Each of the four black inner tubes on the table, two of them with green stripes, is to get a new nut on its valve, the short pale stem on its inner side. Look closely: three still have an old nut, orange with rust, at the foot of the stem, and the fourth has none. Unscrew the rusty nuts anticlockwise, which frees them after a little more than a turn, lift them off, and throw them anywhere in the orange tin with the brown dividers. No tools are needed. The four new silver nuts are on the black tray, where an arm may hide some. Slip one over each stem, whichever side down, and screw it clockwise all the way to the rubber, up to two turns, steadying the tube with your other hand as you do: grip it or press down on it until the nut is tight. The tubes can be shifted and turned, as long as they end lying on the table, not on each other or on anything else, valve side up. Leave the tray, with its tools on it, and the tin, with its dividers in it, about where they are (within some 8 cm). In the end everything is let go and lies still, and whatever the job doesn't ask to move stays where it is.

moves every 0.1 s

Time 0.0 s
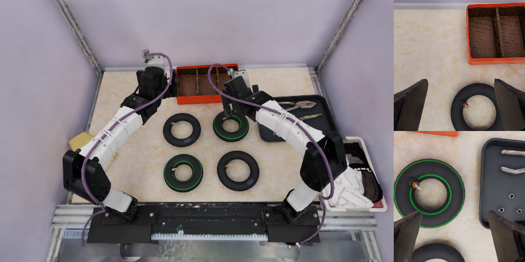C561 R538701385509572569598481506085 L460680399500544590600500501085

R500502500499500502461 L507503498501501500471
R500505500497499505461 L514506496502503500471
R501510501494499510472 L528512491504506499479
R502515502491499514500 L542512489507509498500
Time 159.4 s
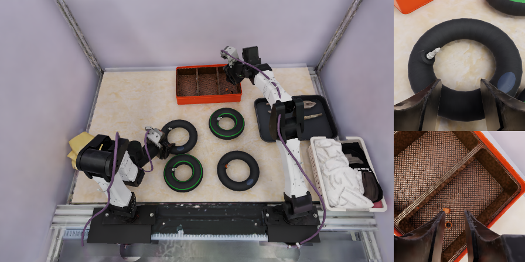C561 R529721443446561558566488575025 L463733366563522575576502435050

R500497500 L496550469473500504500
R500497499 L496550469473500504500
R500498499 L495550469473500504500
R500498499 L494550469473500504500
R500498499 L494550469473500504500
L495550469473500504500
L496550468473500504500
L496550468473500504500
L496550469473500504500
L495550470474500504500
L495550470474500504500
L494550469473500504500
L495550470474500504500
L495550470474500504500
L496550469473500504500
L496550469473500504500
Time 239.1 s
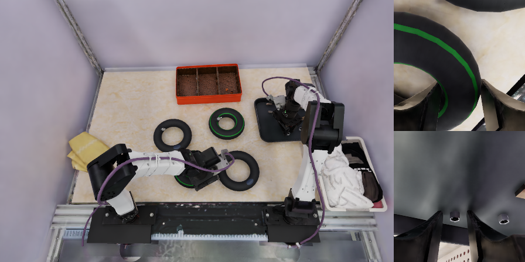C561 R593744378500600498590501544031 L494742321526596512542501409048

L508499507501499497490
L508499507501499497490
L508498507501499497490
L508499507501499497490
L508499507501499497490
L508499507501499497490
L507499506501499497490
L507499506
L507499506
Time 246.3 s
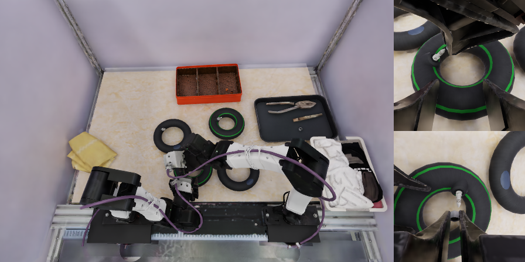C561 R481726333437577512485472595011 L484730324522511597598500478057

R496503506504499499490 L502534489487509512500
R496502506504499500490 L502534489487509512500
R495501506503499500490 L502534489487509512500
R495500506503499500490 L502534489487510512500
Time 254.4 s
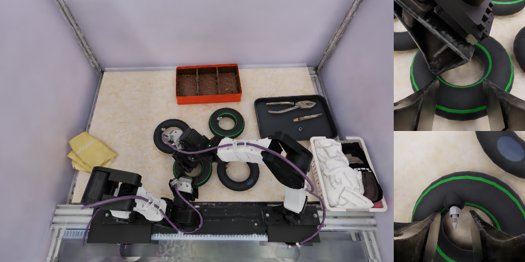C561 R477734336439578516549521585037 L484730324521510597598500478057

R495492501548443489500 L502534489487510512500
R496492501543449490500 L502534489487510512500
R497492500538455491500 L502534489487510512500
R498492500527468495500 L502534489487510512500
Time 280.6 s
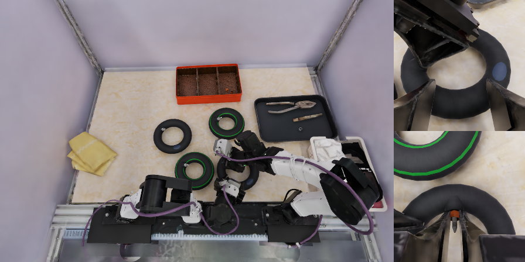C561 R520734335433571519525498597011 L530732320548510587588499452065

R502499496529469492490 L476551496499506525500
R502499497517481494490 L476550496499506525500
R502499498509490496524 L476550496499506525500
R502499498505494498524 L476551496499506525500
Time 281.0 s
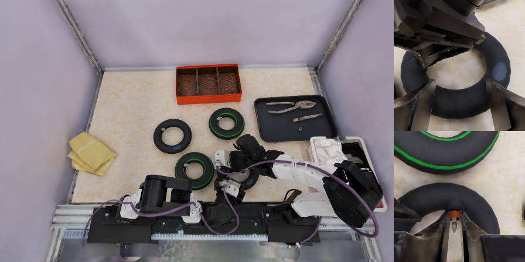C561 R520734335433572518500476597022 L530732320548510587588499452065

R502499499504496498522 L476551496499506525500
R502499498502497499500 L476551496499506525500
R501498498 L476550496499506525500
R500497498 L476550496499506524500
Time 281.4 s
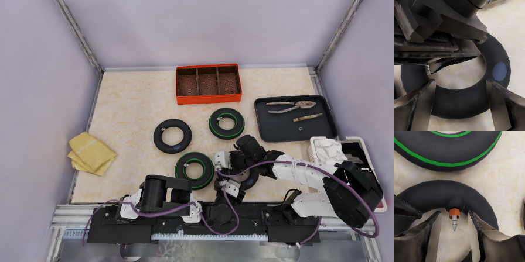C561 R520735335433572518497474596034 L530732320548510587588499452065

R500497499 L476550496499506525500
R499499500490509503500 L476550496499506525500
R498501502481519505500 L476550496499506525500
R498500504466535509500 L476551496499506525500
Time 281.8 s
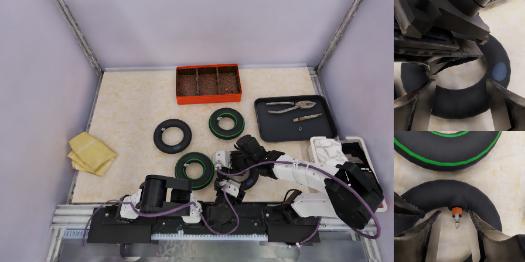C561 R521735334434573518504480598034 L530732320548510587588499452065

R497499506454547513500 L476550496499506524500
R496496509446556516500 L476550496499506525500
R494493509443559518500 L476551496499506525500
R493494506441560519500 L476551496499506525500
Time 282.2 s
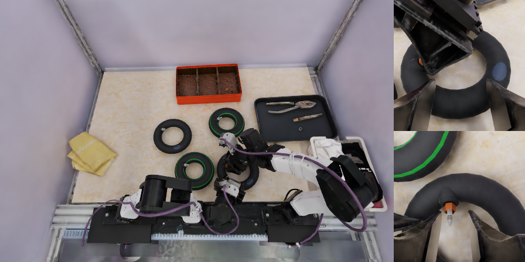C561 R523737336436574519552524582034 L530732320548510587588499452065

R493494504440560520500 L476550496499506524500
R492494503440561520500 L476550496499506524500
R492494504441561520500 L476550496499506525500
R492494504447554518500 L476550496499506525500
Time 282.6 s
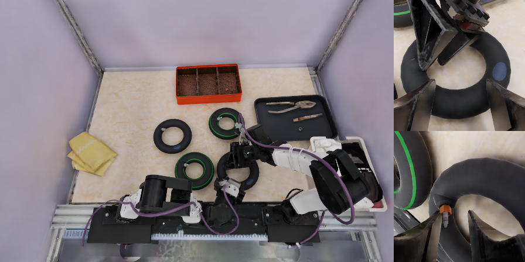C561 R524737336435574518576562518034 L530732320548510587588499452065

R493497503453548517500 L476551496499506525500
R494498502467533512500 L476550496499506525500
R494497502480521509500 L476551496499506525500
R494496505489511506500 L476550496499506524500
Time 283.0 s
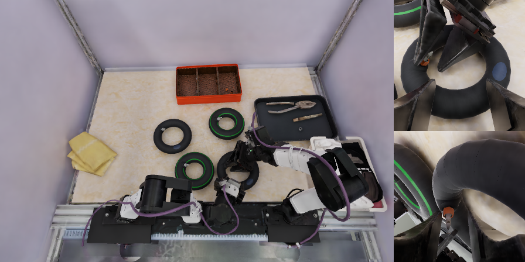C561 R523737335435574517570567475034 L530732320548510587588499452065

R495497505494506505500 L476550496499506525500
R497498504496504504500 L476550496499506524500
R497499504497503504500 L476550496499506525500
R498499504498502503500 L476550496499506524500
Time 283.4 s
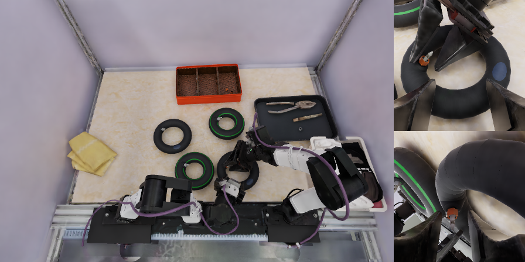C561 R522736336433573517567568470034 L530732320548510587588499452065

R499500502 L476551496499506525500
L476551496499506525500
L476550496499506525500
L476550496499506524500
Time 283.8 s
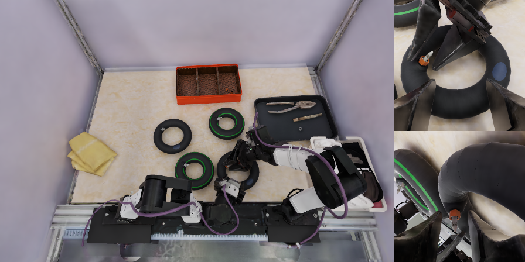C561 R522736336432572517565569469034 L530732320548510587588499452065

L476551496499506524500
L476551496499506525500
R501501500500500499466 L476550496499506525500
R501501500500500499466 L476550496499506525500
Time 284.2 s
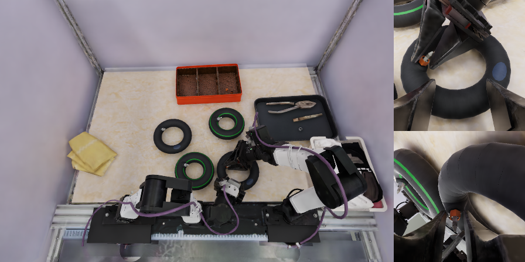C561 R522736336432572517565569469023 L530732320548510587588499452065

R501501500500500499478 L476550496499506525500
R500500500500500500489 L476551496499506525500
R500500500500500500489 L476551496499506525500
R500500500500500500489 L476551496499506525500
R500500500511489498490 L476551496499506525500
R500499500521478496490 L476550496499506524500
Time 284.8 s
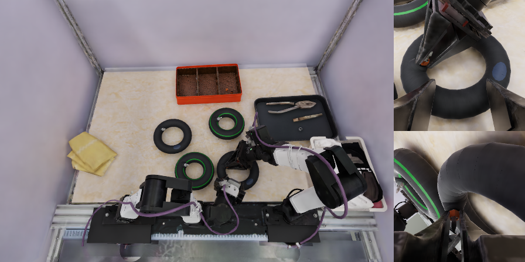C561 R522736336432571517566570473012 L530732320548510587588499452065

R498497500536463492490 L476551496499506525500
R498496500547453488490 L476550496499506525500
R498496500555446485490 L476551496499506525500
R499495499559443484490 L476550496499506525500
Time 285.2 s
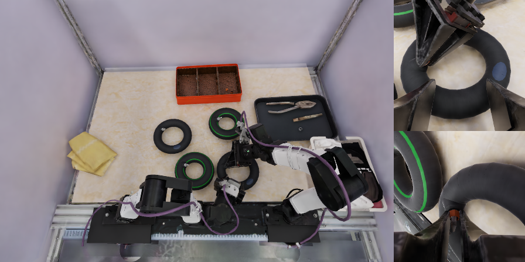C561 R521735336430570517571564529012 L530732320548510587588499452065

R499496497561441483490 L476551496499506525500
R499496496561440483490 L476551496499506525500
R500497495560440483490 L476551496499506525500
R500498494560440483490 L476550496499506525500
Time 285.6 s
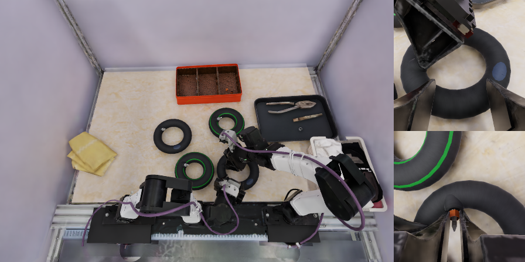C561 R520735336431571518543520588012 L530732320548510587588499452065

R501498494553446485490 L476550496499506525500
R501499494547452487490 L476551496499506525500
R501499495531468491490 L476551496499506525500
R501499497519480495490 L476551496499506525500
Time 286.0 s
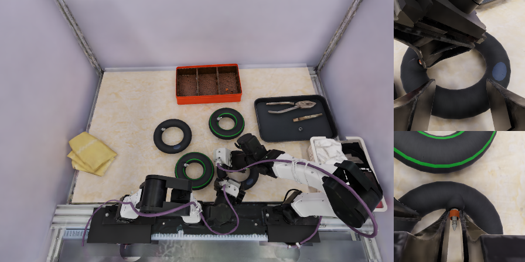C561 R520734335432571517502478598012 L530732320548510587588499452065

R501499497510490497523 L476551496499506525500
R501499497505494498523 L476550496499506525500
R502499497503497499521 L476550496499506525500
R501498498503498499500 L476551496499506525500
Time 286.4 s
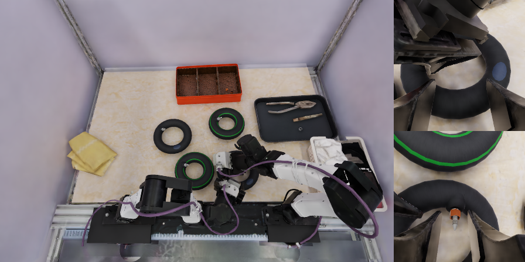C561 R521735334432571517496474596033 L530732320548510587588499452065

R501498498 L476551496499506525500
L476551496499506525500
L476551496499506525500
R500501501490510502500 L476550496499506525500
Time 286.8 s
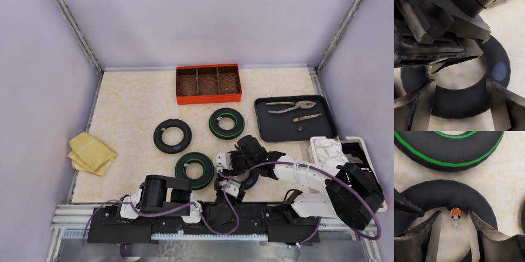C561 R521734334432571517494472596033 L530732320548510587588499452065

R498501502480520505500 L476550496499506525500
R498501504465535509500 L476550496499506525500
R497500506453547512500 L476551496499506525500
R495496509446555515500 L476551496499506525500
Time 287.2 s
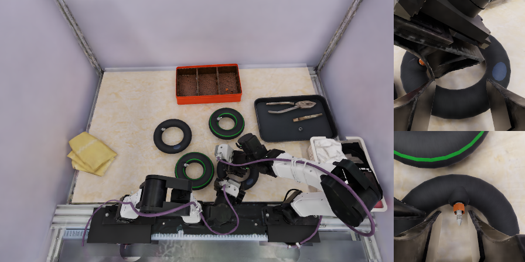C561 R523737334435574518525499597033 L530732320548510587588499452065

R492492509443558518500 L476551496499506525500
R492492506441559519500 L476550496499506525500
R492493505440559520500 L476551496499506525500
R492493505440560520500 L476550496499506525500
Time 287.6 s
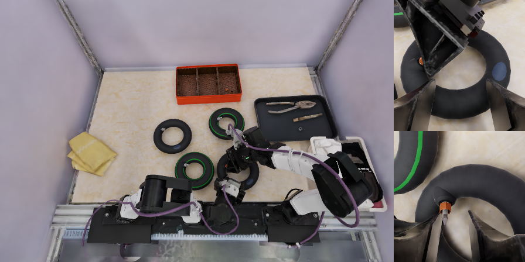C561 R524738335435574517569547555033 L530732320548510587588499452065

R491492505441560520500 L476550496499506524500
R491492506448554518500 L476551496499506525500
R493494507454548515500 L476550496499506525500
R493496504468533512500 L476550496499506524500
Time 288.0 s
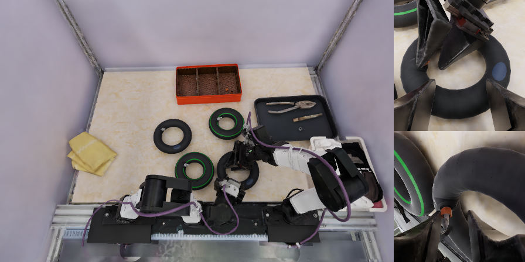C561 R523737335434574517573568490034 L530732320548510587588499452065

R494496503479520509500 L476551496499506525500
R494496504489511507500 L476550496499506525500
R495497505494506505500 L476550496499506525500
R496498505496504504500 L476551496499506525500
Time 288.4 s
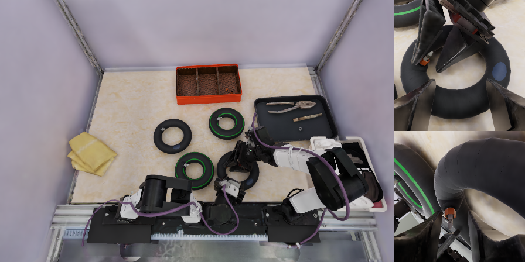C561 R522737335433573517568568474034 L530732320548510587588499452065

R497499504497503504500 L476551496499506525500
R498499503498502503500 L476551496499506525500
R499499502 L476550496499506525500
L476550496499506525500
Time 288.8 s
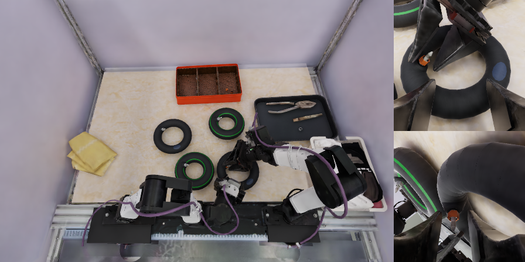C561 R522736336432571517566570471034 L530732320548510587588499452065

L476551496499506525500
L476551496499506525500
L476550496499506525500
L476550496499506525500
L476550496499506525500
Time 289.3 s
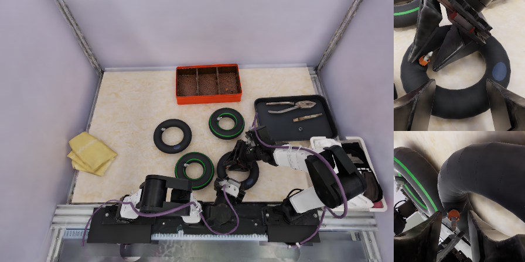C561 R522736336431571517565570471034 L530732320548510587588499452065

R500501500500499499467 L476550496499506524500
R500501500500499499467 L476551496499506525500
R500500500500499499478 L476551496499506525500
R501501500500500499488 L476550495499506525500
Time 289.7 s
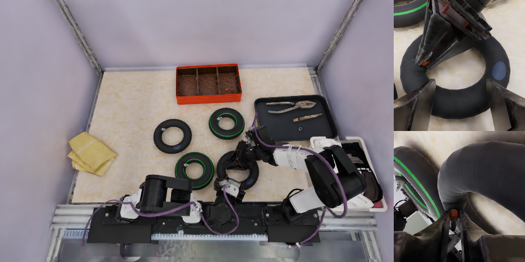C561 R522736336431571516565570471013 L530732320548510587588499452065

R501501500500500499488 L476550495499506525500
R501501500500500499488 L476551496499506525500
R500499501509490496490 L476551496499506525500
R499498501519480493490 L476550496499506525500
R499497501534465490490 L476551495499506525500
R499497502545454487490 L476551495499506525500
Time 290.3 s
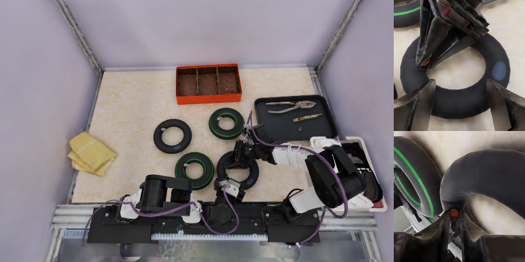C561 R521736336431571515571570495013 L530732320548510587588499452065

R499496501553447486490 L476551496499506525500
R499495500558443485490 L476550496499506525500
R499496499561441485490 L476550495499506525500
R500496498561440485490 L476551495499506525500
